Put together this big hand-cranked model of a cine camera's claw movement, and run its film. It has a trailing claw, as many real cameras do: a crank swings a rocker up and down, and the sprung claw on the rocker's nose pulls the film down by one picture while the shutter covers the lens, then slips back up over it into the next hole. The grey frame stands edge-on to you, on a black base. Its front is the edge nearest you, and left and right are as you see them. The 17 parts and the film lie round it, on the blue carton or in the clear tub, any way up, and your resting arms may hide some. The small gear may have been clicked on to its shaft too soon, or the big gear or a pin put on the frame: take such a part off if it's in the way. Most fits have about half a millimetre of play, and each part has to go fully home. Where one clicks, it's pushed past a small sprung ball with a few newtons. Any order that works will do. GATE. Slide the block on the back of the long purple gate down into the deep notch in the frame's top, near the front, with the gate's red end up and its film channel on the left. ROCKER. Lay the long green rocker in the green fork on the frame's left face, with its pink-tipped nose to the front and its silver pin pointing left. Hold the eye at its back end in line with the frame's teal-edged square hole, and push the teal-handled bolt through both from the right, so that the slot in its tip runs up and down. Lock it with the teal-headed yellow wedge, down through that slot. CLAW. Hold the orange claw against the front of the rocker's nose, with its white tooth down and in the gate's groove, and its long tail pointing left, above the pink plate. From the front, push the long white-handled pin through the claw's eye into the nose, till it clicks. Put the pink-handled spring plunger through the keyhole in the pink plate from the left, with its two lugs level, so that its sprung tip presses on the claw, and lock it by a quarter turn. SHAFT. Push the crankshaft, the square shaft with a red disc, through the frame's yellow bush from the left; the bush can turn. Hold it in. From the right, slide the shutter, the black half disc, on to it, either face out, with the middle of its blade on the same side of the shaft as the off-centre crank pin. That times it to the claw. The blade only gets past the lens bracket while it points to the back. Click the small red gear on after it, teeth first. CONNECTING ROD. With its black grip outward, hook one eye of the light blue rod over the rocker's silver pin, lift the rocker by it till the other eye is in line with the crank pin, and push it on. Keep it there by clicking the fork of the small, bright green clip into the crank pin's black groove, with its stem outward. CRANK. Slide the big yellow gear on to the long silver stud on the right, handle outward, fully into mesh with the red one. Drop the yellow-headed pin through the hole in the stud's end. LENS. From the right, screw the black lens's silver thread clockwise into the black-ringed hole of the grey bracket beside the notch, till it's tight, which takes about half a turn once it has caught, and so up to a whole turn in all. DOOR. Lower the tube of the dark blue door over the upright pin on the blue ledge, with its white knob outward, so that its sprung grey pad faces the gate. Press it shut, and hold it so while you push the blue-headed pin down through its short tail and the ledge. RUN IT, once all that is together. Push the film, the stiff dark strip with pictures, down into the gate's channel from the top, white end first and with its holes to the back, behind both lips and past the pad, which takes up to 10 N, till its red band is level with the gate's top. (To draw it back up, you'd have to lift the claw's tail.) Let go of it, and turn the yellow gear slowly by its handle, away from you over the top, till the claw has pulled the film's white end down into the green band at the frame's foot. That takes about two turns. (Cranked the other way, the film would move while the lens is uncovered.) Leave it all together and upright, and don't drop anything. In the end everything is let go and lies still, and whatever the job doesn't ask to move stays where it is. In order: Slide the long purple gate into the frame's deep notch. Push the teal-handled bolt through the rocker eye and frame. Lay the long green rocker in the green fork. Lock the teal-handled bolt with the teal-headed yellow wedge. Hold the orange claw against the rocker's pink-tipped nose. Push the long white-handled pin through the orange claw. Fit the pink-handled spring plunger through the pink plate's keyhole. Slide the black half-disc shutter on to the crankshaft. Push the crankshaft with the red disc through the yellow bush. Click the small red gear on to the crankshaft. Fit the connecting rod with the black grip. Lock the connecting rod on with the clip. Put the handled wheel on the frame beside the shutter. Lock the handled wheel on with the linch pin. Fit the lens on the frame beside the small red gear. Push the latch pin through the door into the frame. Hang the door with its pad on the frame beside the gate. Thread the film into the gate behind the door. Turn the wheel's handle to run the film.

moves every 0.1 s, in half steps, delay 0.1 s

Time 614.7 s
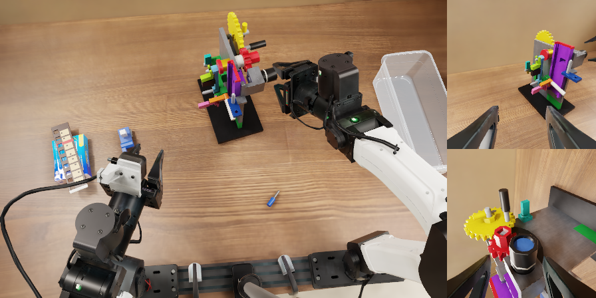C569 R526670360450544575508588454049 L464660312526514595596499474044

R497514480540496504500
R497516482538498504500
R497522482536498504500
R497534484530498502500
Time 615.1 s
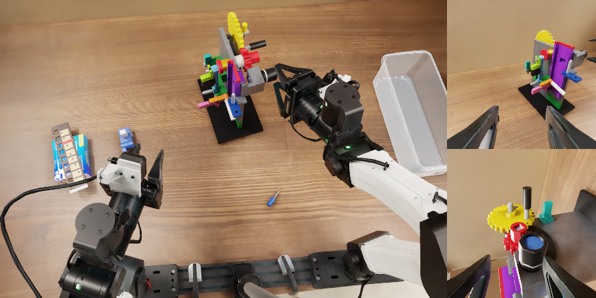C569 R526668359448517583501598480049 L464660312526514595596499474044

R497540484526498499500
R492534492526498499500
R488530497528498501500
R484528503522498499500
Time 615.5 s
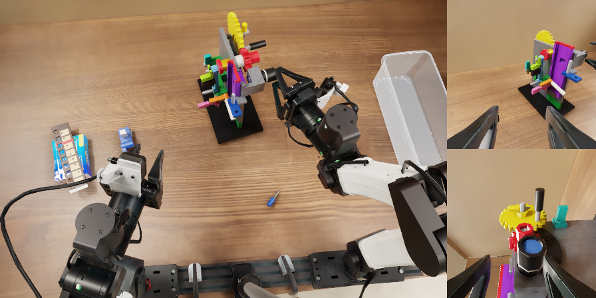C569 R526670360447497585495600500049 L464660312526514595596499474044

R484528505514500497500
R484514505512500497500
R484500507510500497500
R484492509508500496500
